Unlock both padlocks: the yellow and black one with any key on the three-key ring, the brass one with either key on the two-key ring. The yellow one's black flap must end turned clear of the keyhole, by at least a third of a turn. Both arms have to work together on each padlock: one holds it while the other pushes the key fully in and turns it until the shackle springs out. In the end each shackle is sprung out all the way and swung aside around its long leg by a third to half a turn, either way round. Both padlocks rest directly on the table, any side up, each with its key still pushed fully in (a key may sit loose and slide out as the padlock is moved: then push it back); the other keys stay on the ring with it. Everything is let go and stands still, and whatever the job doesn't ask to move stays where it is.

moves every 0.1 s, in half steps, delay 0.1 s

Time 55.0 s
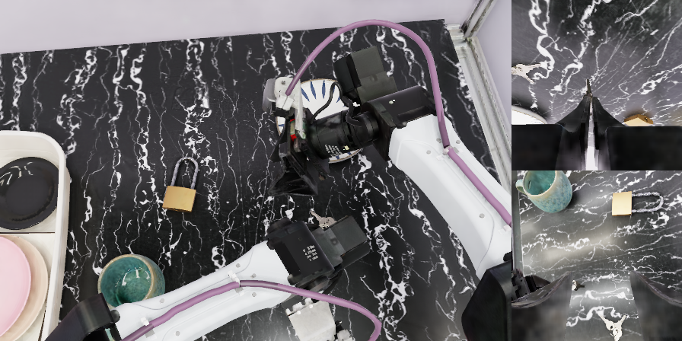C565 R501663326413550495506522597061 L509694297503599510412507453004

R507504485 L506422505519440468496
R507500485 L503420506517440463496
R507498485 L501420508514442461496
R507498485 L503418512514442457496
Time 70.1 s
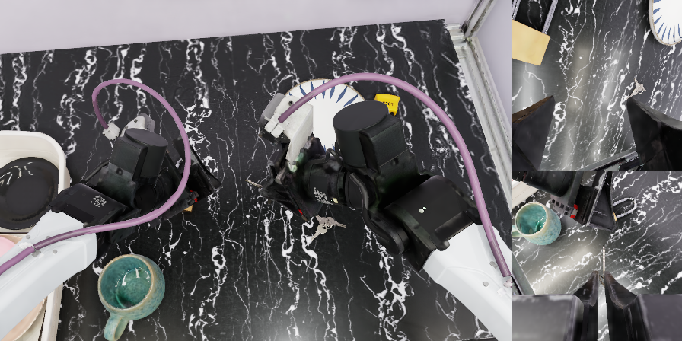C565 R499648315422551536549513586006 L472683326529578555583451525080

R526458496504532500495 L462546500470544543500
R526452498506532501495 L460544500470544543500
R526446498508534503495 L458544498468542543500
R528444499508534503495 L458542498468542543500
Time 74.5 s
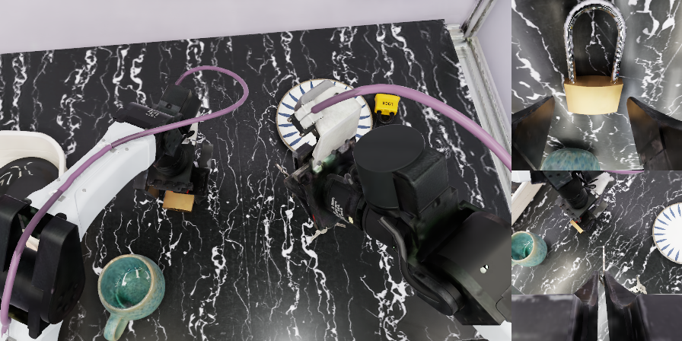C565 R507632312441550564576507565006 L458708335501599515599501487080

L504520504
L504514504
L502510502
L502510500500500498460
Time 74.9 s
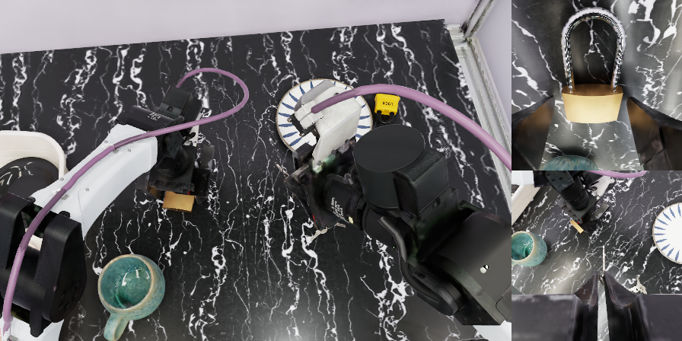C565 R507632312441550564576507565006 L458710335502599516599501487080

L502510500498500498460
L502508500498500498460
L500508500498500500460
L500506500498500500460
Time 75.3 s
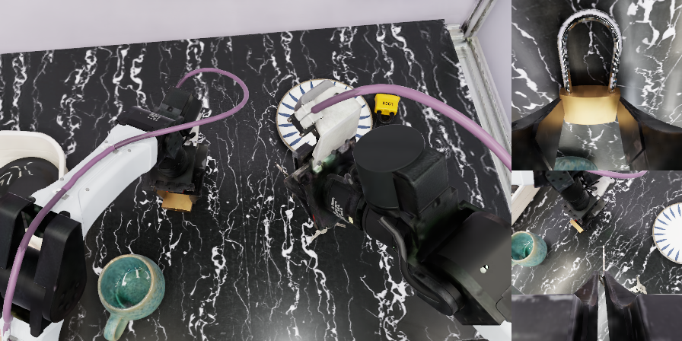C565 R507632312441550564576507565006 L459710335502599516599500486057

L500506500498500500460
L500490500
L500474500
L500446500
L500418500
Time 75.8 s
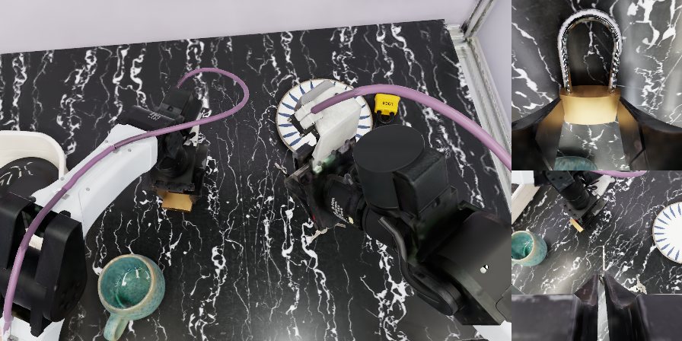C565 R507632312441550564576507565006 L459710335502599515599500486057

L500420500
L502428504
L500446500
L500454500
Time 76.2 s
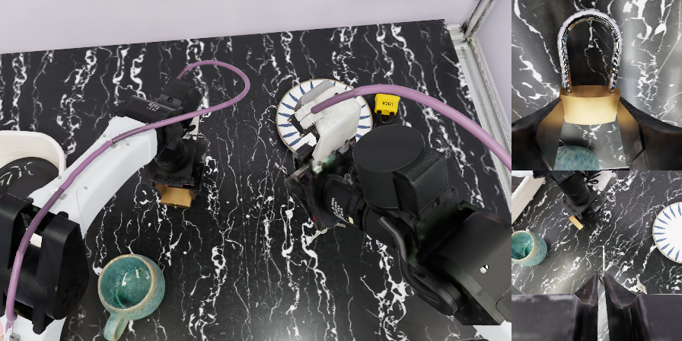C565 R507632312441550564576507565006 L459706336501599514599501486057

L502454502506500497490
L503454506508500497490
L503456508508500497490
L503456508508500497490
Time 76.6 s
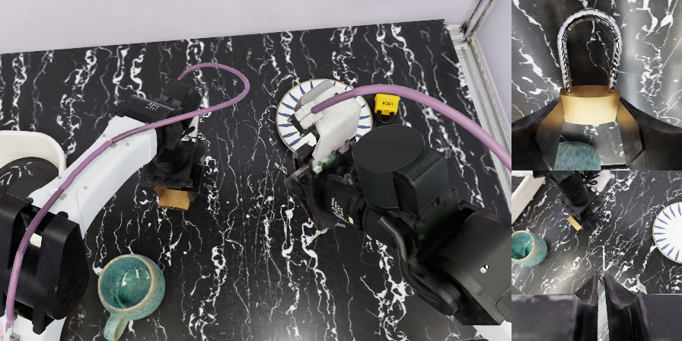C565 R507632312441550564576507565006 L458705334500599512599501486057

L503460508508500497490
L503468506506500497490
L502482504
hold
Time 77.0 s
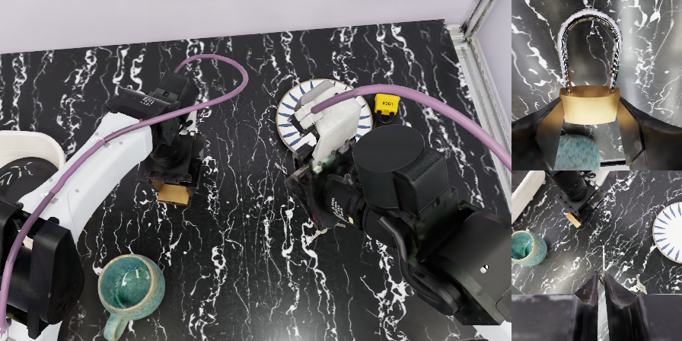C565 R507632312441550564576507565006 L459699336502599516599500487057

L500510498
L500512498
L500512498
L500512498
L500510498
L500510498
L500510498
L500510498
L498510498
L498510498
L500510498
L500510498
L500510498
R500500498 L511488495503494486490
R502498496 L523466494507488472490
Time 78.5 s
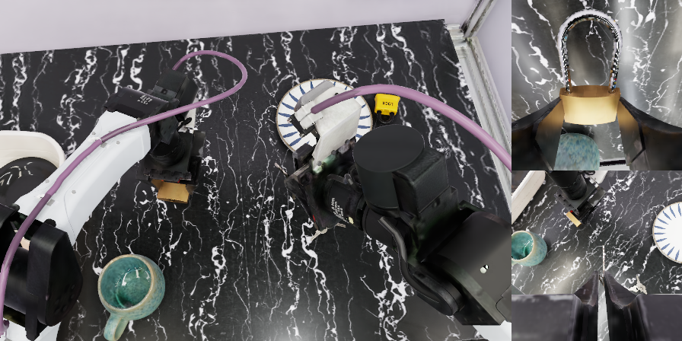C565 R507632312441550564576507565006 L459699336502599516599500486057

R503496494498502500495 L533442493510480461490
R503496494 L542402500519476452490
R503494492 L553376511527472444490
R503496492498502500495 L557372511528472440490
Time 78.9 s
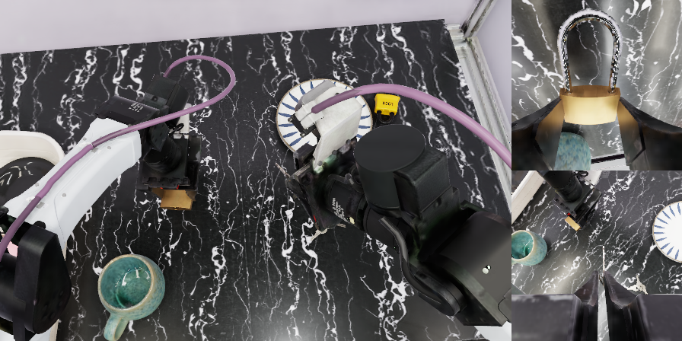C565 R507632311441550564576507565006 L461698332513598515599487494057

R503498492496504498495 L559380510526472440490
R503496492 L559392510522474440490
R501494494 L560396508522474440490
R502500496496504500495 L561392510522474440490
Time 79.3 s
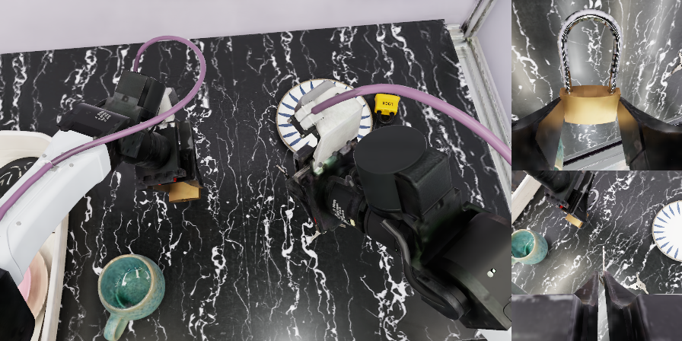C565 R507631310442551564576507564006 L466686331532591526594465504057

R500504500496504498495 L561382512524474438490
R498504502496504498495 L563374516526474436490
R496502504494504497496 L563372518528474434490
R493502505494504499495 L563370516528476434490
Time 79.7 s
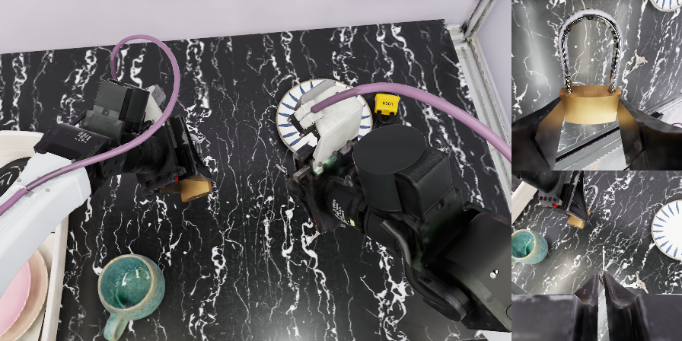C565 R507630310442551564577507564006 L472677330547581536583446514057

R495504506494504499495 L563368518528476432490
R496504504496504500496 L565362516530478433490
R496506504 L563358518532476433490
R494504503 L565352514532478433490
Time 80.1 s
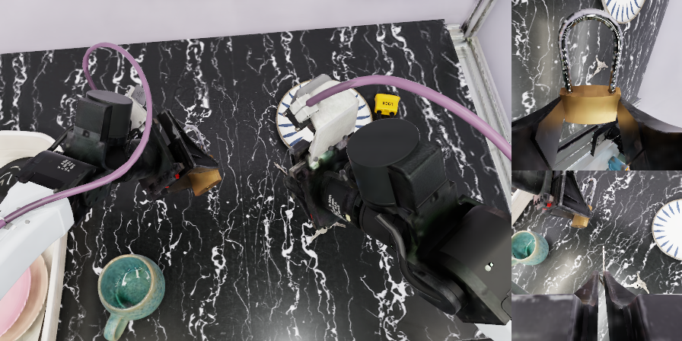C565 R506630311443552564577507563006 L476668330557567548566428521057

R493504505 L567348510535480431490
R493504507 L565344510537480431490
R495502508 L559344510536478433490
R495504508 L551346513536478439490
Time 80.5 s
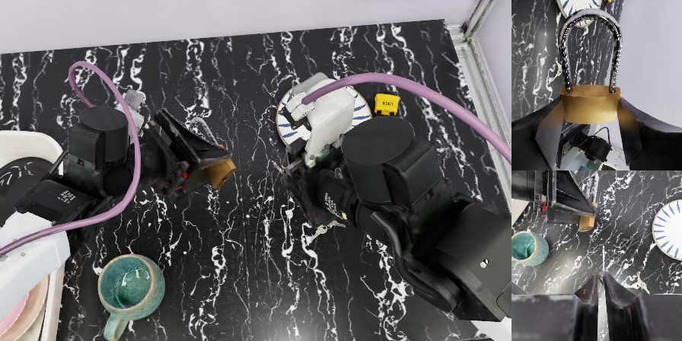C565 R506630311443552563577507563006 L483659329564550558546414523057

R495502506 L541354514535480445490
R495502506 L531362513533482451490
R495502506 L523372512532482455490
R497502506 L521380508530486461490
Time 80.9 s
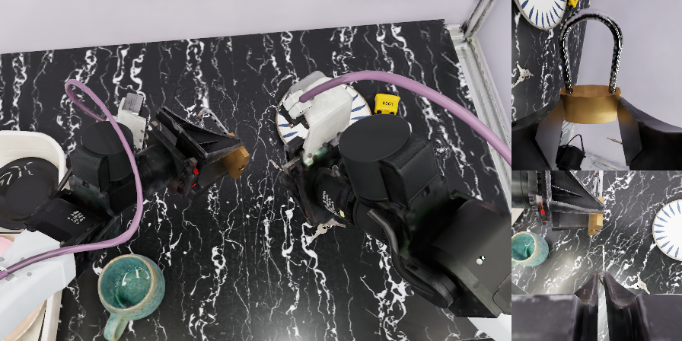C565 R505630312443553563577507563006 L489651330566535566528407521057

R497502506 L518384506530488463490
R495502506 L516386503529490465490
R495502506 L514388501529490467490
R498500504 L512392499529490471490
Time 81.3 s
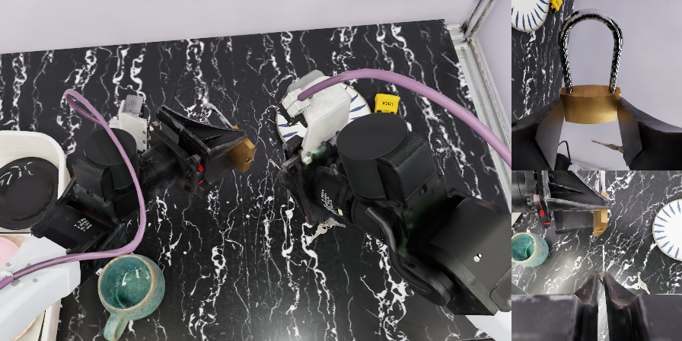C565 R505630312444553563578507563006 L491647330565528570520404521057

R496498504 L510396497529494473490
R496496504 L506402497526496476490
R493496505 L504406498526496478490
R493496507 L504410498526496480490
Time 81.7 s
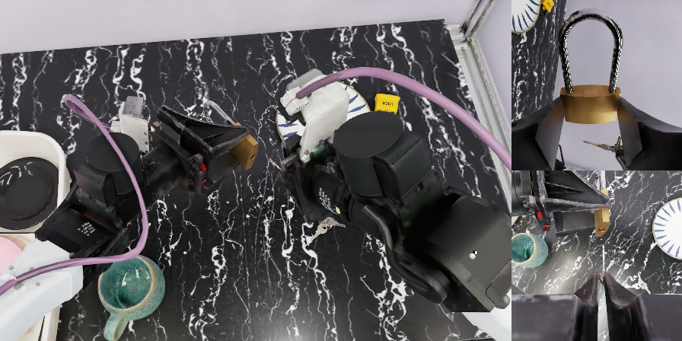C565 R505631313444554563578508562006 L492645330565525572516403520057

R495496506 L504410498526496480490
R496496504 L504414496524498480490
R498496502 L504430498522500484490
R498496502 L504452502515500489490
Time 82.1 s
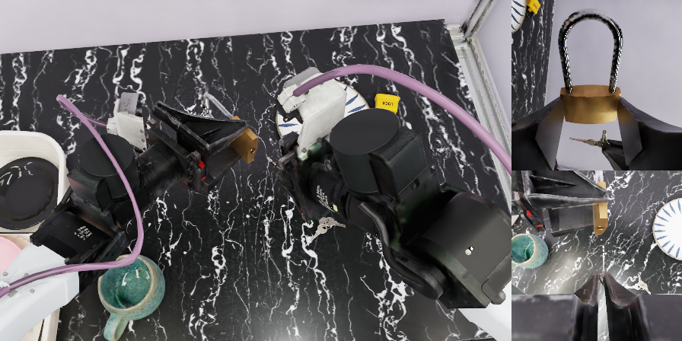C565 R504631313444554563578508562006 L492639330565518574511402514057

R498496502 L504476504511500495490
R498496502 L504492504
R498496502 L502498504
R498496502 L502502504
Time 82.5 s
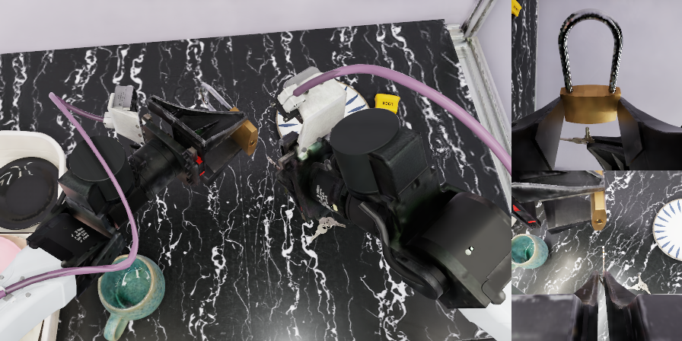C565 R504631313444554564578508562006 L492634330565511575507401509057

L502506502
L502506502
L502506502
L502506502
L502506502
L502506502
L502506502
L502506502
L502504502
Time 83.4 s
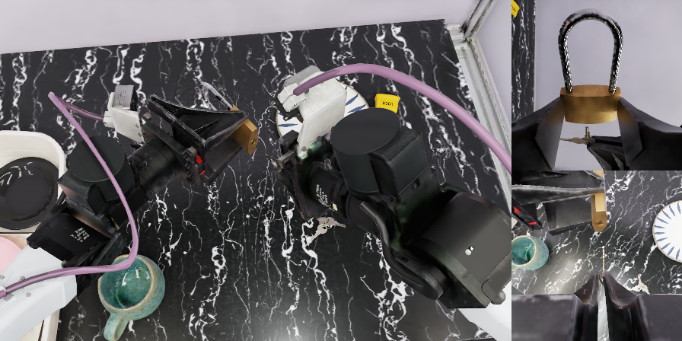C565 R504630314444553564578508562006 L493633330565510575507401508057

hold
hold
hold
hold
R495500506498498502496
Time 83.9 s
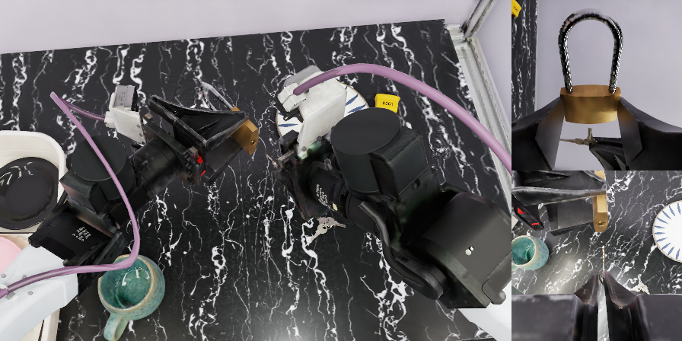C565 R504630314444553564578508562006 L493634330565511575507401509057

R491502509
R491502513498496504496
R487504513499494506496
R487502515499494508496
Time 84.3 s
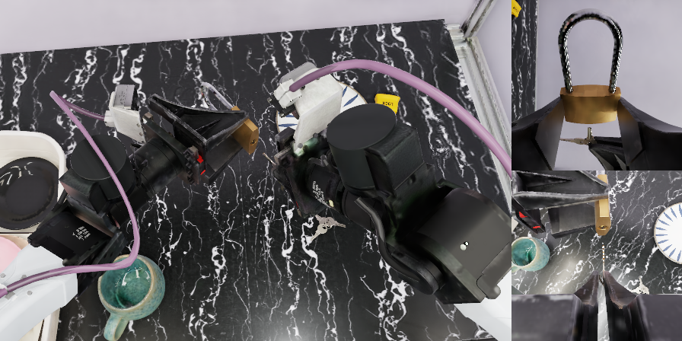C565 R503630314443553563577509563006 L493634330565511575507401508057

R488500517499496508496
R493506515
R497508510
R499506506
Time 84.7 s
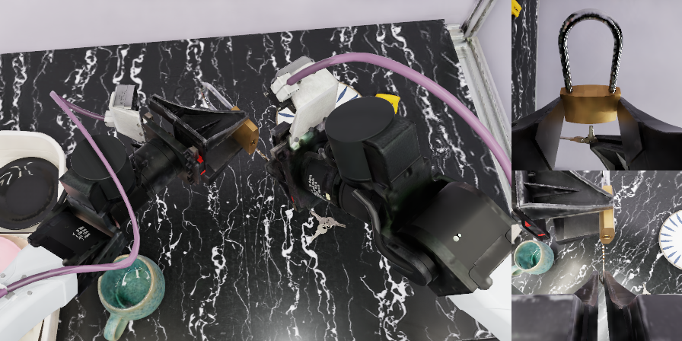C565 R501630316440551562576511564006 L493634330565511575507401509057

R501504506
R504504504
R504506504
R504506504
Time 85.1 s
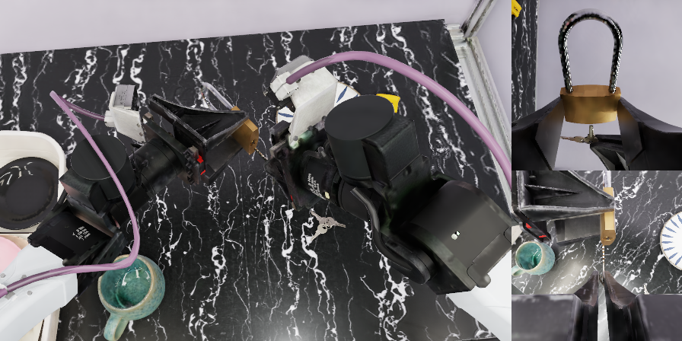C565 R501629316440550562575511565006 L493634330565511575507401509057

R502506502
R500508500
R500508500
R502508500
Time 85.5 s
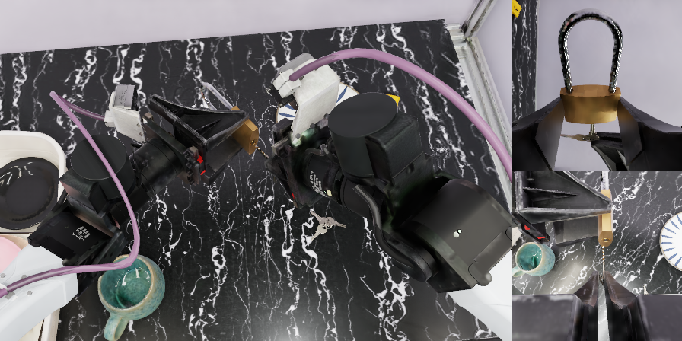C565 R501629317439550562575512565006 L493634330565511575507401509057

R502508500
R502508500
R500506500
R500504500
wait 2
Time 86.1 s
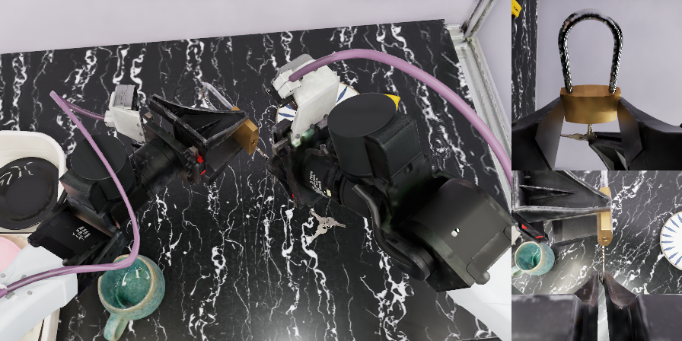C565 R501630317440551562576512564006 L493634330565511575507401509057

hold
R502500500 L502500498
R504500502 L504500496
R504500502 L507500495500502500490
R504500502 L507500495
L507500495500502498490
L507500495
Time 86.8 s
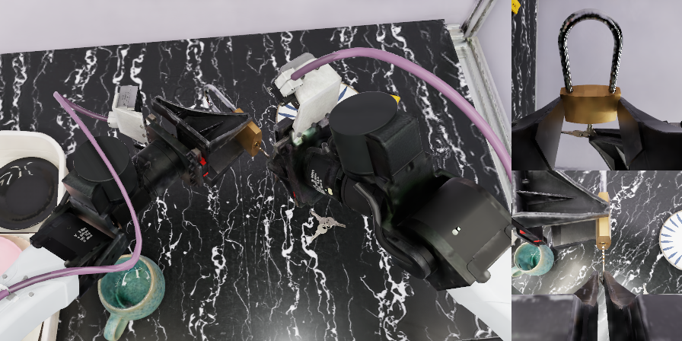C565 R501630317440551562576512564006 L494634330566511574507401508057

R502500500 L507500493500502500490
L509500493
L507500495
L504500496
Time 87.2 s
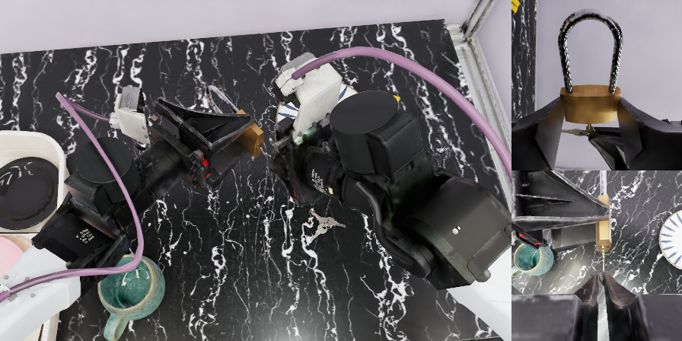C565 R502630317440551562576512564006 L495634329566511574508401508057

L502500496
L502500496
L502500496
hold
hold
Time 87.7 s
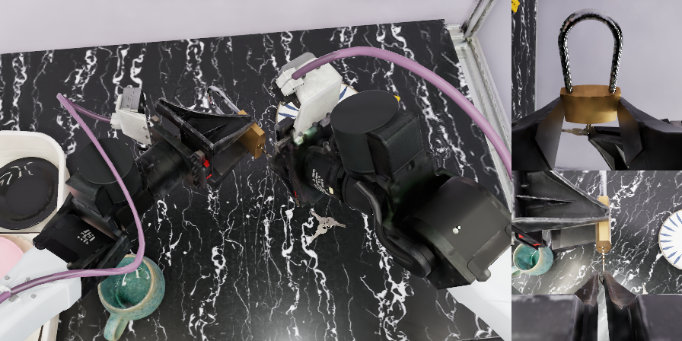C565 R502630318440551562576512564006 L495634329566511574508401508057

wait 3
R500500500502502502496 L505500494500504498490
R502502502 L513500487
R504502502504504502496 L520500482498508500490
R506502503506504505496 L526500476500510498490
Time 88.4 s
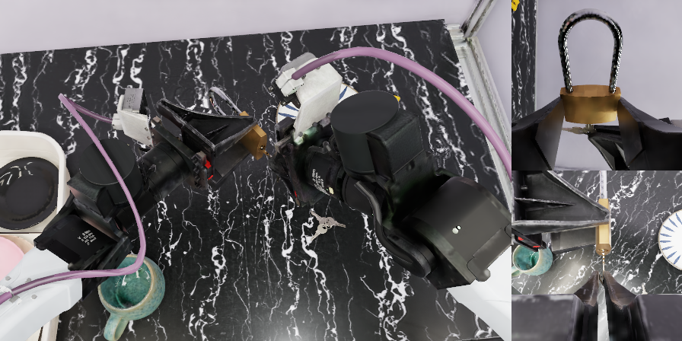C565 R502631318440551562576512564006 L495634328566512574508401509057

R504500502506504505496 L526498476500510498490
R503496506507502507496 L528492475502512496490
R501494510507500507496 L531492473502512496490
R501494510509496507496 L531492469502514496490
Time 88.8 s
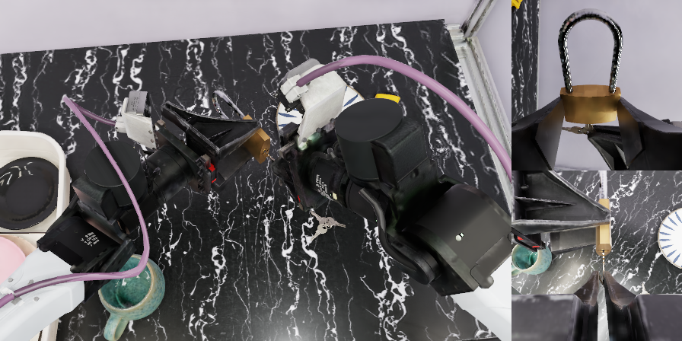C565 R503632317440550562576512564006 L497635328566513574509401509057

R499494510509496507496 L531492469502514496490
R497492510508504505496 L533492467502516496490
R495492510506514503496 L533492467500516496490
R493490511500510498496 L531492467500516496490
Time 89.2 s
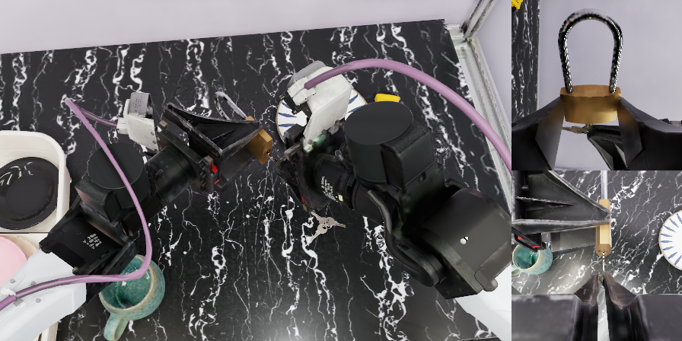C565 R503632317438549562575513565006 L497635327566513574509401509057

R497488516497506494496 L531492467500518496490
R499488516498504498496 L531490467501518494490
R497490514502504502496 L529490469501518494490
R495490510506502505496 L531490467501518494490
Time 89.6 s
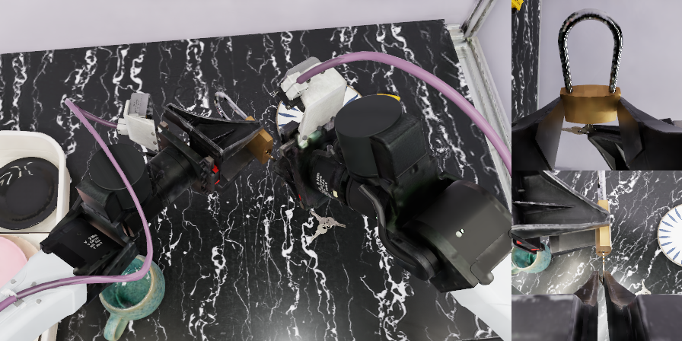C565 R503632317441552562577512563006 L497635327565513575509401509057

R495490510506502505496 L531490467501518494490
R495490510506502505496 L529490469502518496490
R495490510506502505496 L527490470502516496490
R493490511508502505496 L525492472502516496490
R493490511508502505496 L525492472502516496490
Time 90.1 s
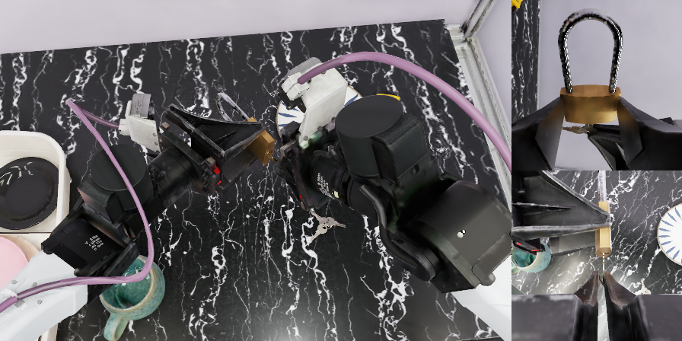C565 R504632317441552562577512563006 L498635327566513574509401509057

R493490511508502505496 L525490472500516496490
R493490513508502505496 L524490474500516496490
R493490513508502505496 L523490474500516496490
R493490513506502505496 L523490474502516496490
R495490514507502507496 L527490470502516496490
R497490514509504507496 L529490467502518496490
R499490516511504509496 L534490463502518496490
R499490516513506509496 L533490465502518496490
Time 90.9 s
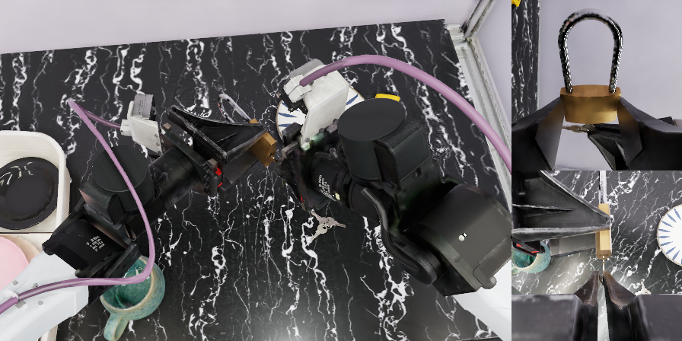C565 R504632316441551562577512563006 L499635326566513574510401509057

R496490518513506509496 L529490467501518494490
R494488520511506509496 L527490470501516494490
R492488521509504507496 L525490470501516494490
R492488521507504507496 L525490472501516494490
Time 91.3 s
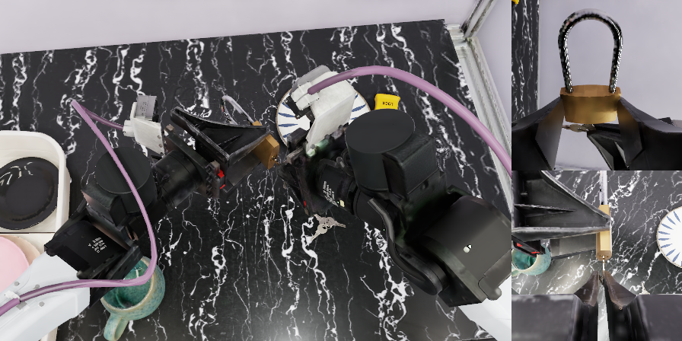C565 R504632316440548564577512563006 L499635326567513573510401509057

R492488521508504505496 L525490470501516494490
R492488519508504505496 L525490472501516494490
R492488519508504505496 L525490472501516494490
R492488519508504505496 L525490472501516494490
R492488519508504505496 L525490472501516494490
R494488522506502505496 L529490467501518494490
R494488522504502502496 L534490463501518494490
R496488524502500500496 L536490459501520494490
R496488526500500498496 L536490459501520494490
R496488524498498498496 L536490461501520494490
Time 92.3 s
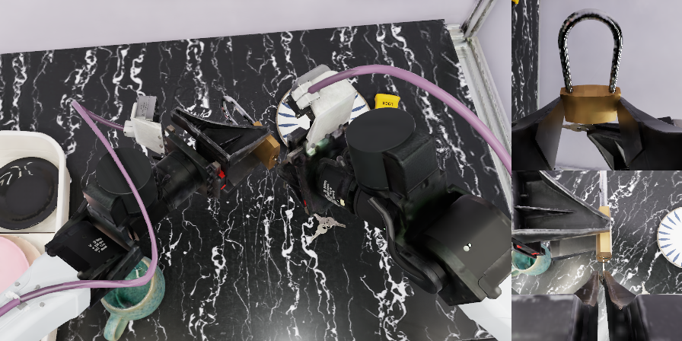C565 R504632316440549563576513563006 L500635325567513573510401509057

R496488524 L534490461501520494490
R496490520 L534490461501520494490
R496488518 L532490461501520494490
R496488518 L527488464501520494490
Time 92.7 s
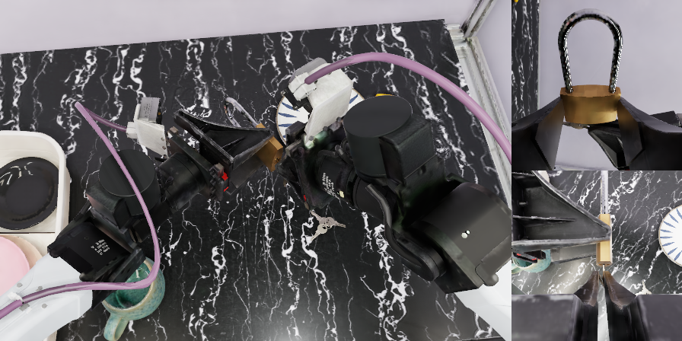C565 R504632317439551561576513564006 L501636325567514573510401509057

R496488518 L527488464501520494490
R496488518 L527488464501520494490
R496488518 L527488464501520494490
R496488518 L527488464501520494490
R497490514497502510496 L523492472507516489490
R497494512490502517496 L520496478512512483490
R497494510486500521496 L516498479514510479490
R497496510481502526496 L516498481519510472490
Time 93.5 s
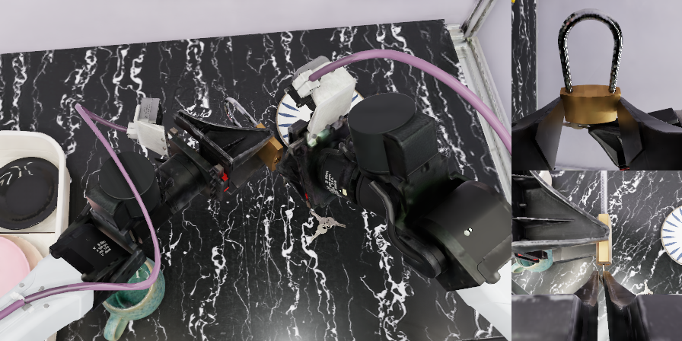C565 R505632317438551560575517564006 L501635325567510573508401507057

R497498510477502530496 L512498483523508468490
R497498508475502534496 L509496489528506462490
R495494508472502538496 L503490490530504461490
R493490505472500540496 L494484495532502459490
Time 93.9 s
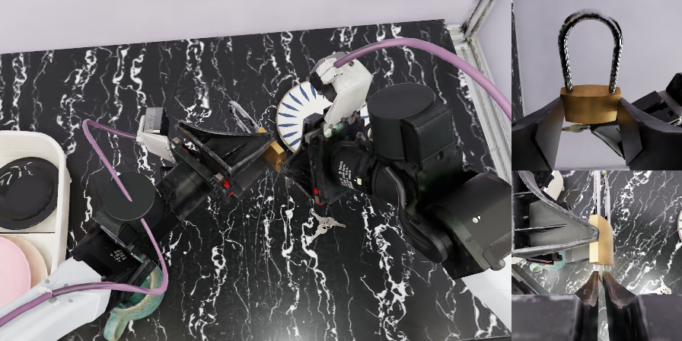C565 R506634317433551554573533559006 L502637325568495573495400498057

R490488501472500542496 L488480499532500457490
R486486499479498532496 L486480497525498468490
R484488497486498523496 L485482493518498478490
R482484494495496516496 L483480490511498485490
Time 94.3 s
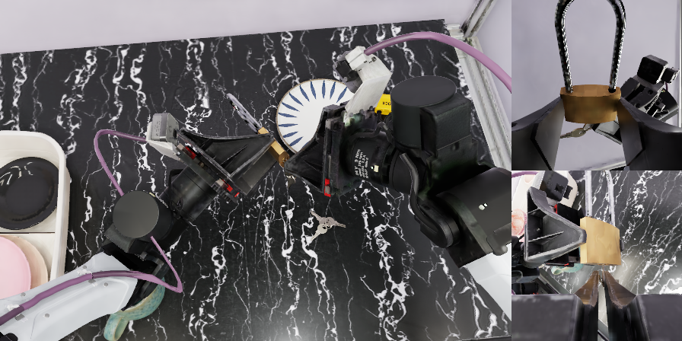C565 R508634319428547551569550552006 L503637326567477571480403487057

R486488497497496512496 L485484493509498491490
R488492497497498508496 L489488493507500493490
R490494497497498506496 L489494493505500494490
R490496497497498506496 L491496493505500494490
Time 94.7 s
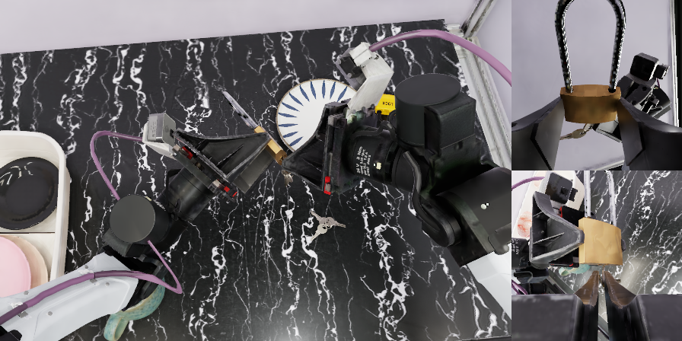C565 R507633318426544550567553552006 L502635326566473571478404484057

R492498497 L491496493503500494490
R492498497 L491496493503500494490
R492498497 L491496493503500494490
R492498497 L493498493503500494490
R496500500498498502496 L496500498500500498490
R500502500498500498496 L500502500498500500490
R500502500498500498514
R498502498498500498514
R500502500498500498512
L491500509
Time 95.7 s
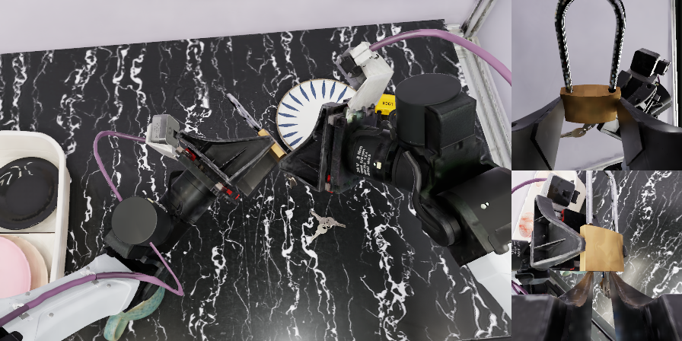C565 R507632318425544550566554552018 L504635324567473569478404484057

L489500509
L491500509
L491500509
R513494495 L491500509
